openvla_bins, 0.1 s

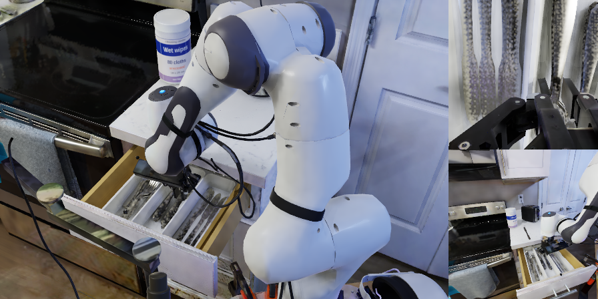R -122 124 1295, 6 74 67, -92 -22 32, 19. Camera 840, 1 -75 -66

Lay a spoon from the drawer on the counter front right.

128 128 128 128 128 128 56
